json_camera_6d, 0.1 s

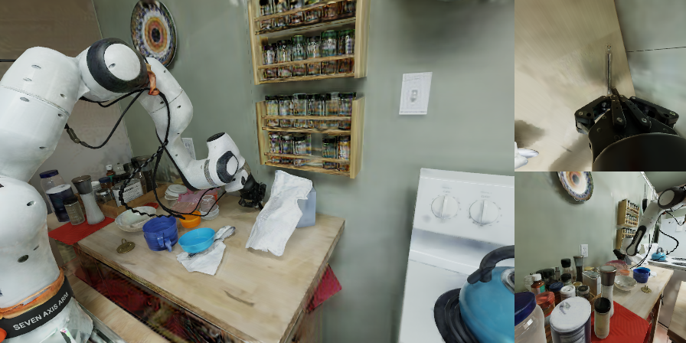R 12 141 1029, 43 75 51, 74 -61 27, 0. Camera 512, -9 -93 -35
{"arm": {"position": [0.012, 0.141, 1.029], "rotation": [-0.513, -0.261, 0.818, 0.742, -0.613, 0.270], "gripper": 0.000}}

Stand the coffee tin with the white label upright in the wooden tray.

{"arm": {"position": [0.004, 0.146, 1.023], "rotation": [-0.492, -0.265, 0.830, 0.772, -0.574, 0.274], "gripper": 0.000}}
